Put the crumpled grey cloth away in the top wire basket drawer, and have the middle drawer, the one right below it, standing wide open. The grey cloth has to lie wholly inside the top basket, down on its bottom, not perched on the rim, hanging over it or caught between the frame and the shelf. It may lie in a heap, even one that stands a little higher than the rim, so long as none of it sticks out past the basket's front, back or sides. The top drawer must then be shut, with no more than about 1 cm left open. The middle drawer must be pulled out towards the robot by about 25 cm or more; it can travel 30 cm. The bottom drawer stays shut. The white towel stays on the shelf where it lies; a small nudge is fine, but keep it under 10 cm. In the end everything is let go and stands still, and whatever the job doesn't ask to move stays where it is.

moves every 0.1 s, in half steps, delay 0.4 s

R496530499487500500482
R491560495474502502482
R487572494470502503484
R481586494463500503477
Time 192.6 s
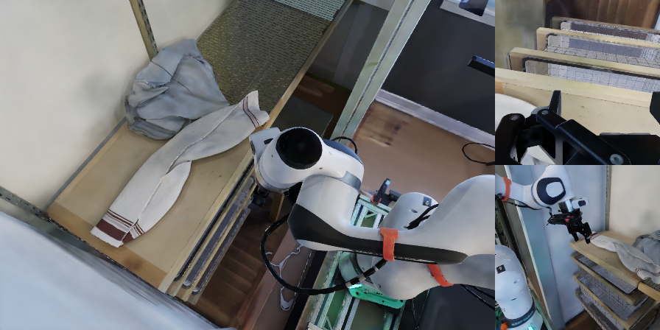C564 R507693331488596524457516411089e624613267

R478592491459500503482
R478584491463500505485
R475586492463500505477
R473588491462498507482
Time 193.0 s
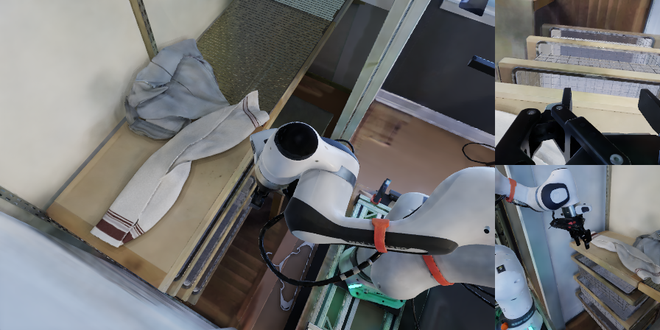C564 R508700330488598515455508411069e621611270

R473582491462498507484
R470588494465498512476
R466590500469498517482
R464590501472498520484
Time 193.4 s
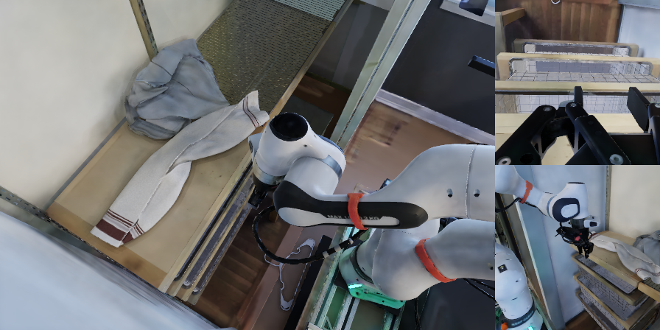C564 R506713330487599497454491412045e613606279

R461592504479496531485
R457590509487494540490
R458578513498494546488
R460568519507494549500
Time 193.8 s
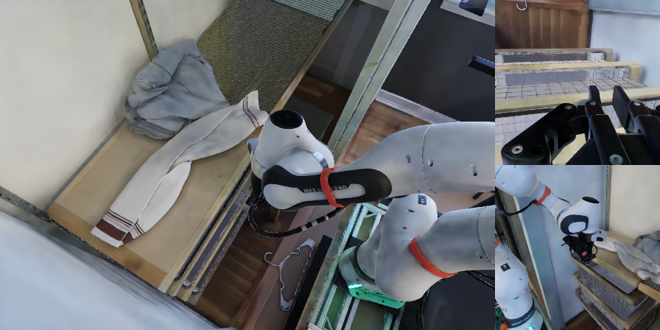C564 R503725328482596479455473415018e603602289

R462550519516494547495
R463538522522494549500
R463526524526494549500
R461520529528496549500
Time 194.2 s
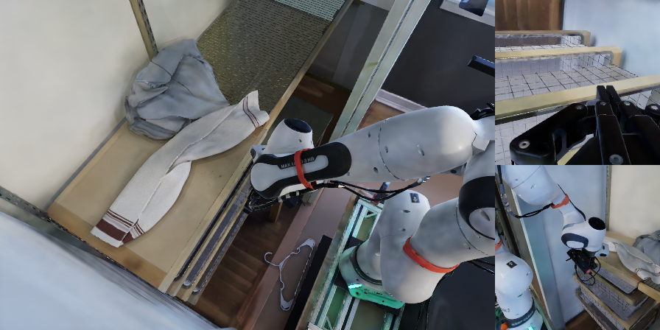C564 R497737328463588470463457418004e591601298

R458516531530496550500
R457514530528496549500
R458514531528496549500
R460514533528496549500
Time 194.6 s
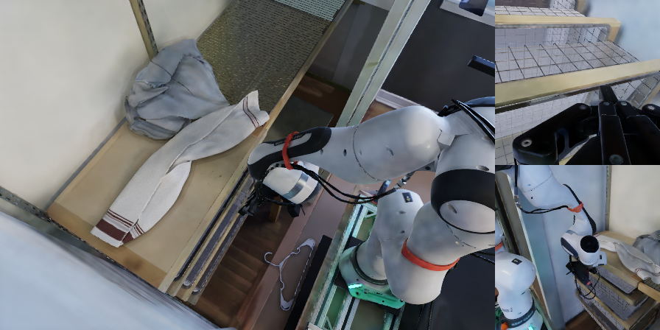C564 R493744329443578476476455414000e582602301

R456520538528498549500
R455528540529500547500
R449542546523500533500
R446554550517500518500
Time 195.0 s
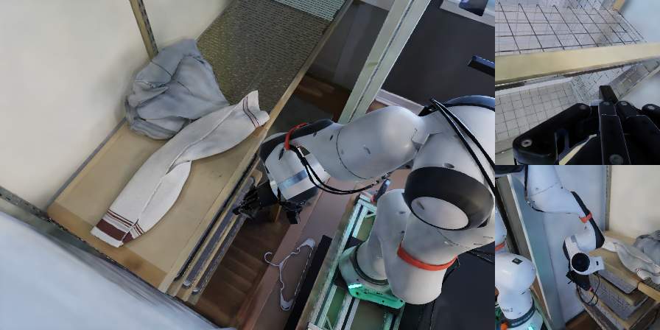C564 R487745330425564482488461409000e574603302

R441554552512500508500
R449542540509500505500
R453536533505500504500
R459530529
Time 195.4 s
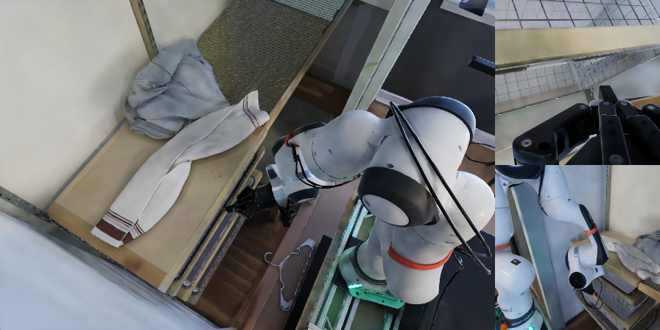C564 R481748334413547488496468405000e561608304

R463524528
R466520527
R469516524
R472514520
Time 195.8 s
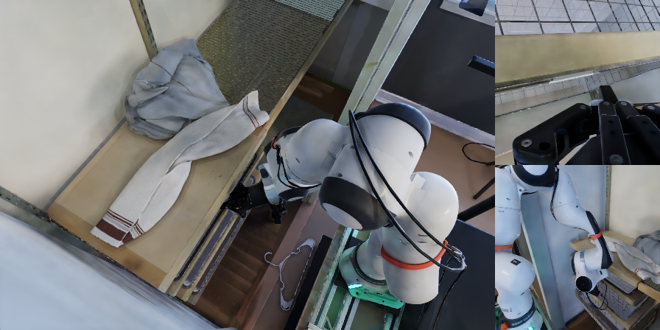C564 R475755338412546488498471404000e548614305

R473512518
R475512519
R475510519
R478508516
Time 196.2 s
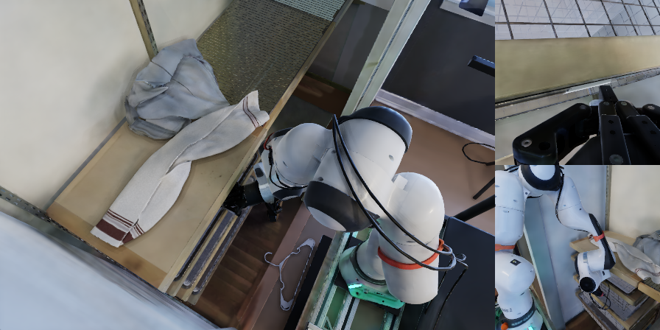C564 R471758340412546488498472404000e543617306

R483504513
R486500510
R489498509
R489496509
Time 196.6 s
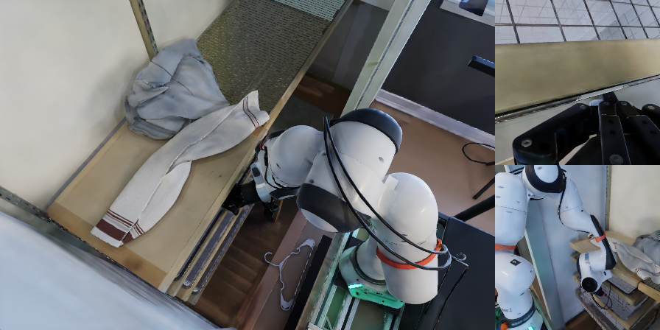C564 R469760342412546488498473404000e540619306

R489496509
R491496508
R494498506
hold
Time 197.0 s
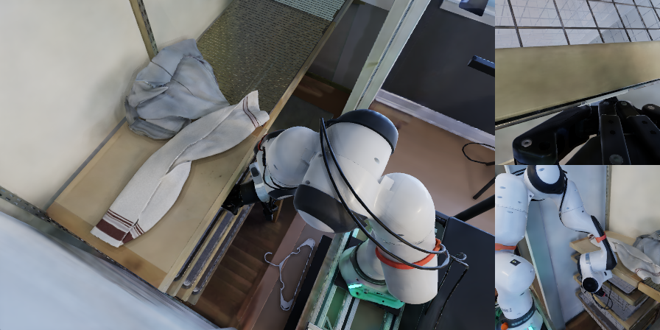C564 R469760342412546488498473404000e539620306

hold
hold
hold
hold
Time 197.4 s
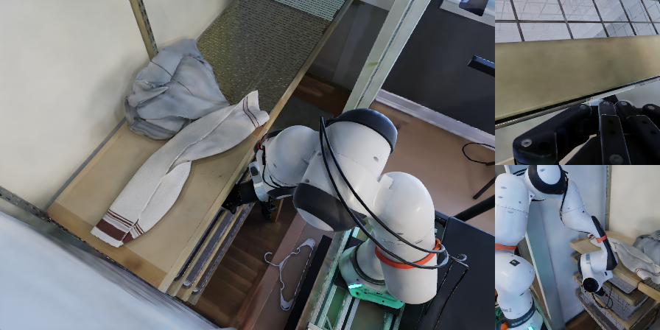C564 R467760343411545489497472404000e539620307

R508506496
R513510492
R526514485499500496500
R536516480
R552512471496500488500
R565510462491500482500
R591514448485498470500
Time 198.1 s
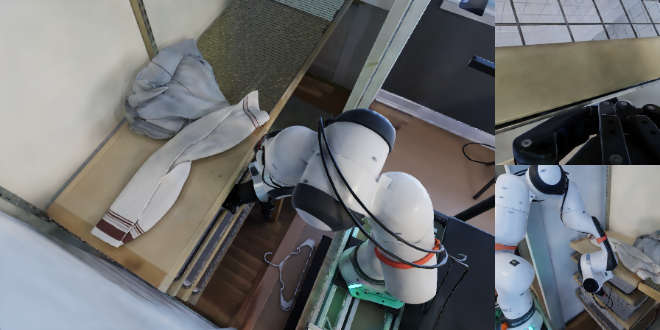C564 R468761343411545489497471404000e539621307

R612518436480498458500
R601516443483496463500
R608516439481498460500
R612516436480498458500
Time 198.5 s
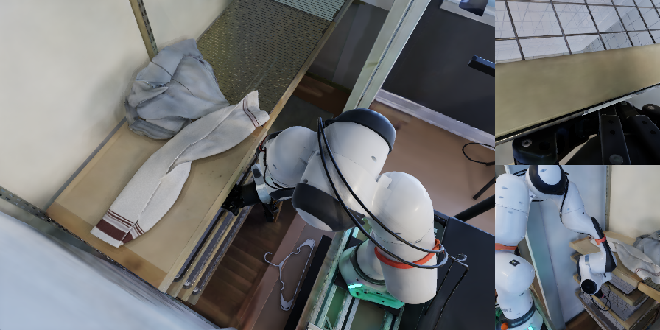C564 R470762342412547489495469405000e539620307

R601514443483496461500
R608514439483496456500
R614512436479496455500
R601510443481496460500
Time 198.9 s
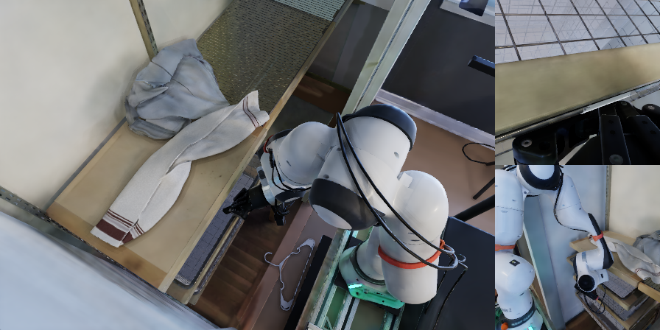C564 R480763336420558484491462408000e546615306

R606508440482498458500
R611506437481498456500
R598504444485496461500
R603504441483496461500
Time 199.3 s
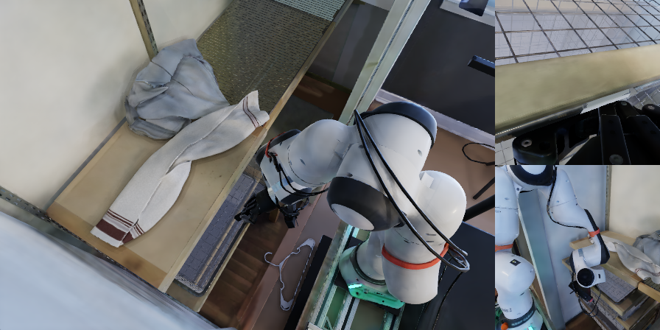C564 R490765330431569477484455412000e552611305

R606502440481496460500
R593500446484498465500
R598500444485498463500
R603500441483496461500
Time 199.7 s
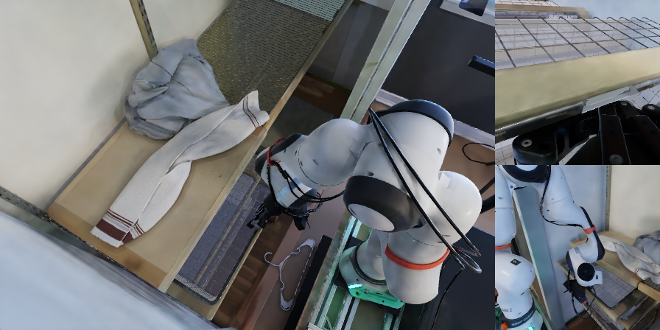C564 R501766324444577470476450417000e557609304

R593498448487496464500
R593498448487496464500
R590496451486498466500
R587496453485498468500
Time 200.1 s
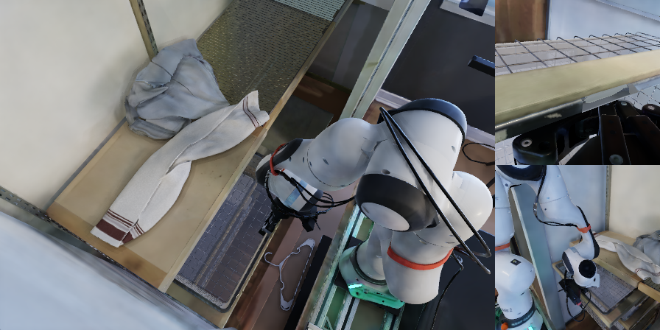C564 R512767318457582462467446422000e561607303

R569494464490498478500
R562492466491498482500
R557492468492498485500
R554492469492498485500
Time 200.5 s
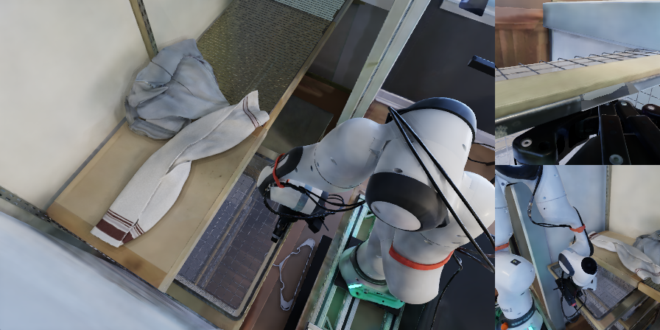C564 R522768312472584454459446426000e564606303

R551492473492498487500
R549492474491498489500
R544492476490498491500
R544492476492498491500
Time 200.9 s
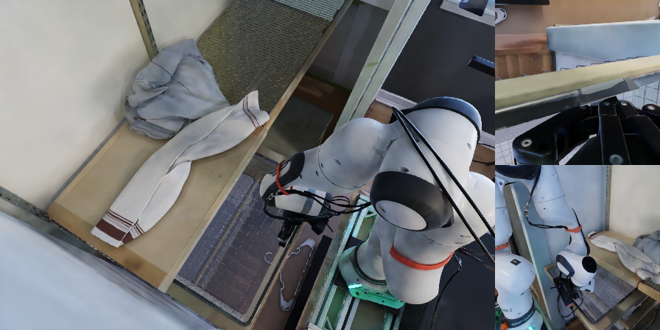C564 R528768309481585451453448429000e565606303

R542492476492498491500
R539492477492498491500
R534492480494498494500
R529492482495498496500
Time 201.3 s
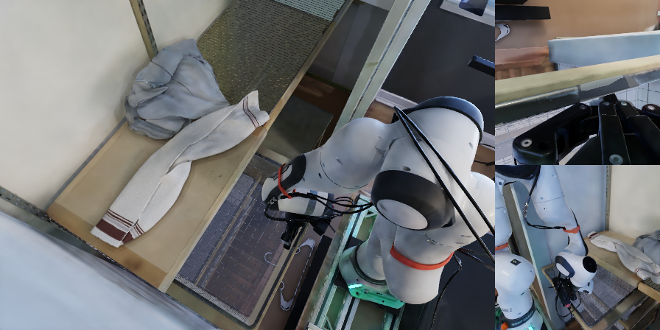C564 R531769307485584448450449430000e566605303

R526490483
R526490485
R524490485
R521492486
